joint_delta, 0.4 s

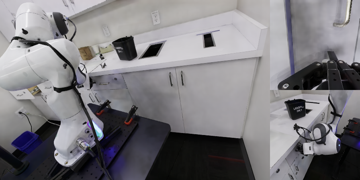R joints 50 56 10 -99 -118 132 57, 458 546 -113, 83 15 -54, -53 -10 -84, 0. Camera -150 -498 356, 62 59 -51, 52 -80 -29

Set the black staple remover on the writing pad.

R499385523364540488555500
